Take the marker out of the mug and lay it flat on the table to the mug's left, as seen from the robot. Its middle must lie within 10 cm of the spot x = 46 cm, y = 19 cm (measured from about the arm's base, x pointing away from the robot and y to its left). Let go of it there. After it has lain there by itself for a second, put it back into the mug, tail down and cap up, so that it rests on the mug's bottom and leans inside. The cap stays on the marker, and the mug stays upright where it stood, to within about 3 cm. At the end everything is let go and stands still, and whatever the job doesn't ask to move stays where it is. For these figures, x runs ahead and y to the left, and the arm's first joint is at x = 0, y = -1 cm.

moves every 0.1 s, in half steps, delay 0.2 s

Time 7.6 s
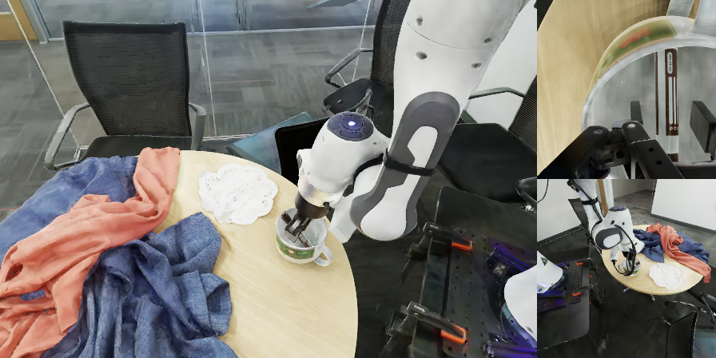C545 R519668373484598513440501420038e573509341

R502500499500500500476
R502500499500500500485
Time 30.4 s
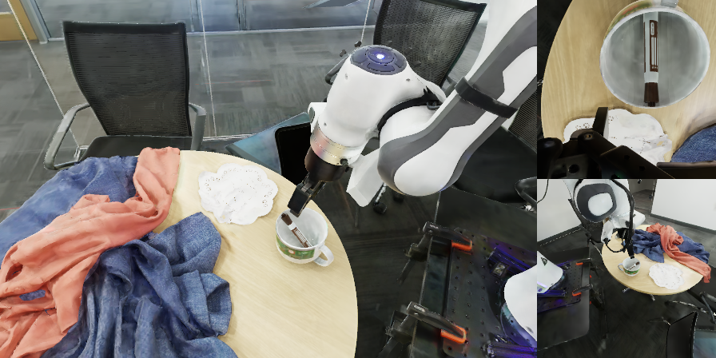C545 R521638371482597514441501419088e600491333

hold
hold
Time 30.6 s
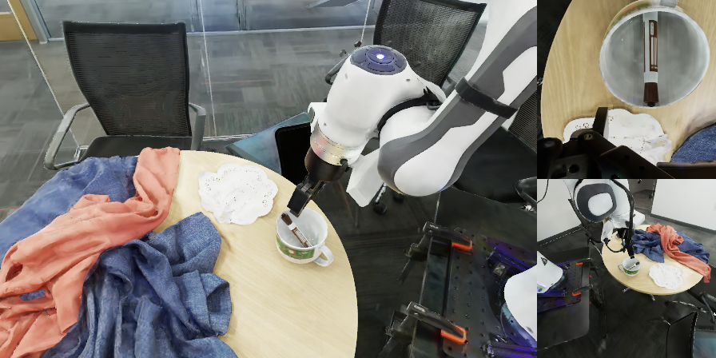C545 R520638371482597514441501419088e600491333

done
